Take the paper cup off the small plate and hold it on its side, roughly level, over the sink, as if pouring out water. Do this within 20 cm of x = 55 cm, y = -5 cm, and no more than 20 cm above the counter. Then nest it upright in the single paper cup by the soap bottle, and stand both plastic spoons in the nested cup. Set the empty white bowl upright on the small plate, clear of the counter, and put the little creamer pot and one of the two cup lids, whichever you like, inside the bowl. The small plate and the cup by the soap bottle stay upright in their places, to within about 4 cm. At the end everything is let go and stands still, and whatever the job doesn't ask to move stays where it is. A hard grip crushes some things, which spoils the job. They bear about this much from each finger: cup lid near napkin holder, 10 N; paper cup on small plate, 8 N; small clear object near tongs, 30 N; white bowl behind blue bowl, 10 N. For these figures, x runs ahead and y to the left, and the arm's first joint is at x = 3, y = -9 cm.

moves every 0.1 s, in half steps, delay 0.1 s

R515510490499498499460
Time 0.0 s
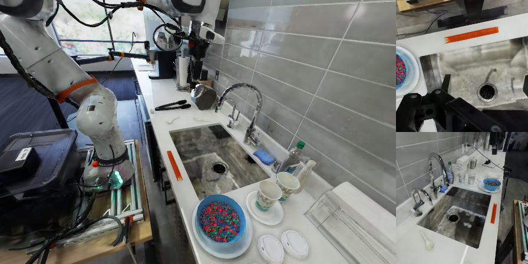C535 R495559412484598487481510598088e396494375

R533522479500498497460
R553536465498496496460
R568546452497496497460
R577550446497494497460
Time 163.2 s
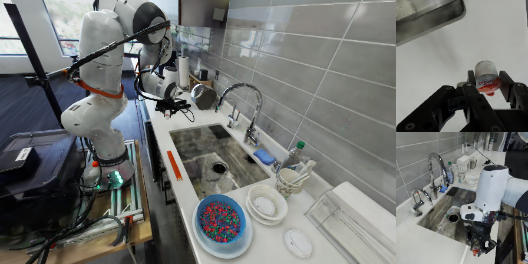C535 R459640490487596523401486500035e452500392

R575488430490514499500
R573488432490514499500
R575488430490514499500
R575488430490514499500
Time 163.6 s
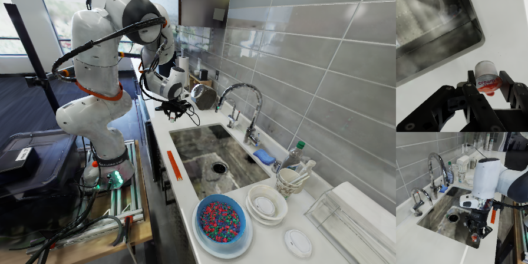C535 R467639480486597520401485506035e451499385

R576488432490514499500
R576488432493514499500
R575488433493514499500
R576486435494514497500
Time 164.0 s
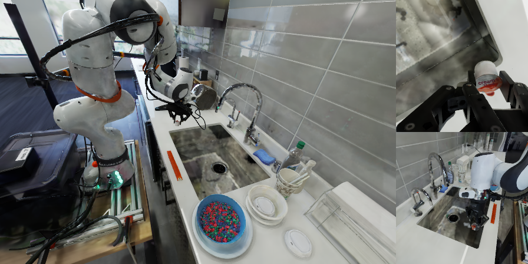C535 R477638468486598516402484513035e449498378

R576486435494514497500
R576486435494514497500
R579486435494514497500
R582484435494514494500
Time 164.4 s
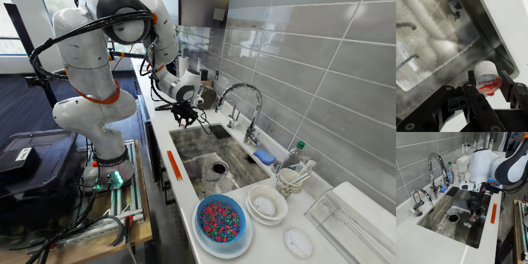C535 R486638457485598513404483521035e448498373

R585482434496512493500
R585482434496512493500
R585482434497514494500
R586482433497514494500
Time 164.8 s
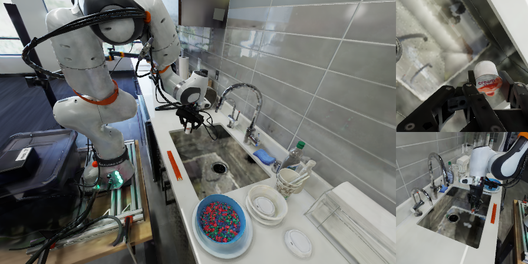C535 R496637445486598512406484530035e446498369

R586482433498514493500
R586484430498514493500
R588484429500516492500
R586486427500516492500
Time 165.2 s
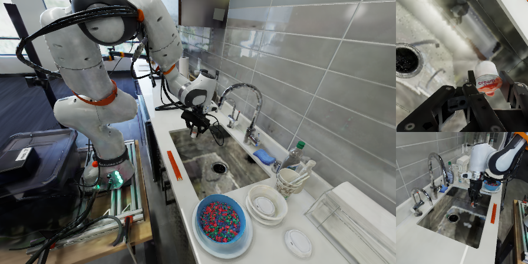C535 R505636434489599511408485537035e445498366

R587486426500516492500
R586486425500516492500
R586486425500516492500
R586486425501516490500
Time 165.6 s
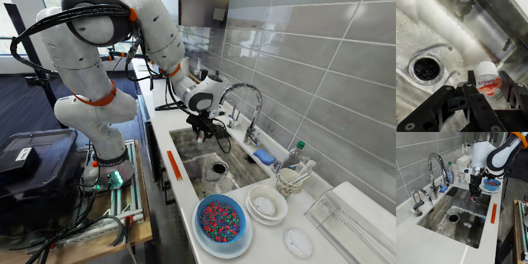C535 R514636425491599512411487544035e444498363

R586486422501516490500
R585488423501516490500
R587488423503518489500
R587488423504518487500
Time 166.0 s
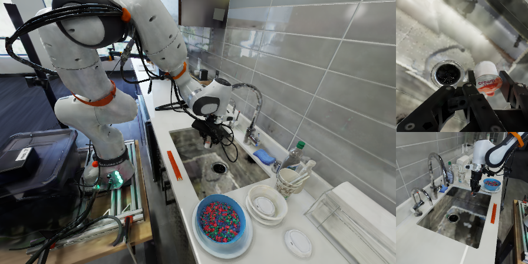C535 R523635413495599513415489551035e444498361

R587488423504518487500
R589490424504518484500
R590490423504518484500
R589490424505518483500
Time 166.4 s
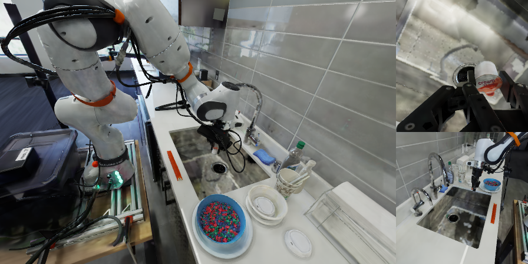C535 R532634401499599514420491559035e444500358

R589492424507518484500
R589492424505518486500
R589494427505518486500
R589494427505518486500
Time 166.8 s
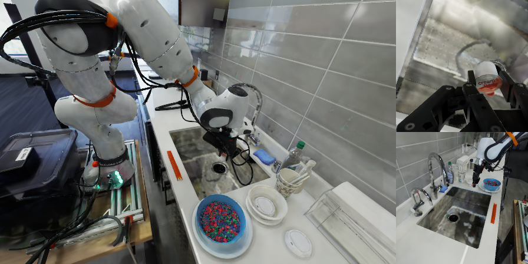C535 R540634389505599515426494567035e445501354

R589494427504518484500
R590496426504518484500
R592496424504518484500
R590498423505518486500
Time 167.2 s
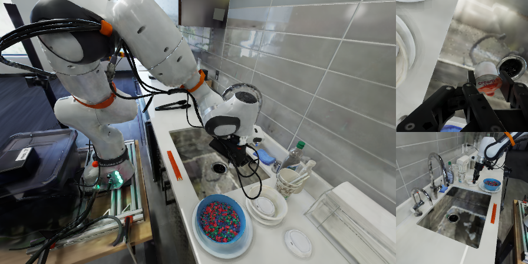C535 R550633378511598516432496573035e447504349

R590498423504518487500
R590500423504518487500
R592500422503520486500
R592502422503520486500
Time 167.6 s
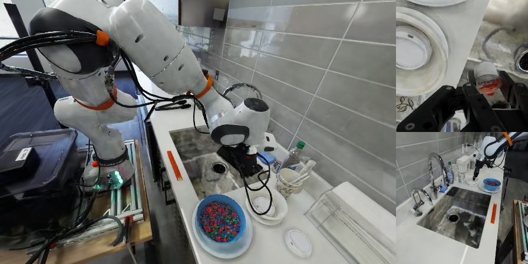C535 R559632367517597517438497579035e449507345

R590504420503520486500
R592504419503522486500
R592506419504522487500
R585528426503520489500
